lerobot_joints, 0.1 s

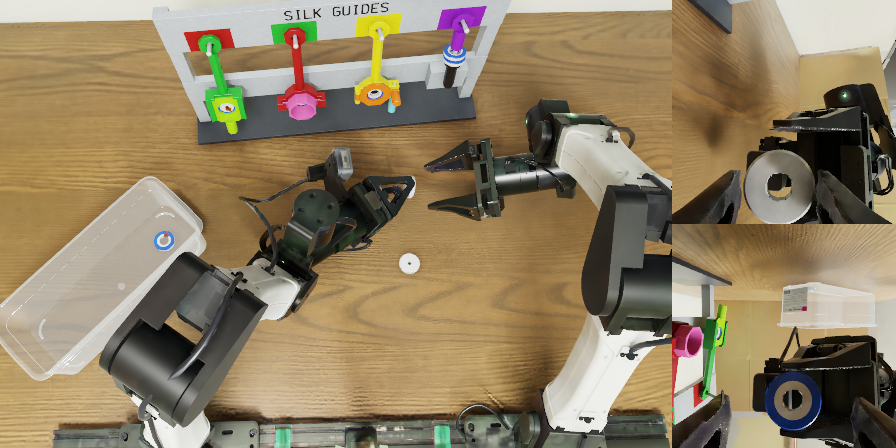R joints -4 119 79 -60 -70 76, 362 -118 124, 0 94 -34, -100 0 0, 57. L joints -35 108 39 56 20 -77, 357 -68 130, 56 -80 -22, 0 -26 96, 33. Camera 43 39 904, 32 -1 -95, -2 -100 0
{"right_j1.pos": -4.1, "right_j2.pos": 119.4, "right_j3.pos": 78.6, "right_j4.pos": -60.0, "right_j5.pos": -69.6, "right_j6.pos": 76.0, "right_grip.pos": 60, "left_j1.pos": -35.2, "left_j2.pos": 107.7, "left_j3.pos": 39.3, "left_j4.pos": 56.2, "left_j5.pos": 19.9, "left_j6.pos": -77.3, "left_grip.pos": 35}

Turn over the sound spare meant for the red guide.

{"right_j1.pos": -3.2, "right_j2.pos": 118.4, "right_j3.pos": 77.8, "right_j4.pos": -57.7, "right_j5.pos": -69.5, "right_j6.pos": 78.4, "right_grip.pos": 61, "left_j1.pos": -35.2, "left_j2.pos": 107.7, "left_j3.pos": 39.3, "left_j4.pos": 56.2, "left_j5.pos": 19.9, "left_j6.pos": -77.3, "left_grip.pos": 0}
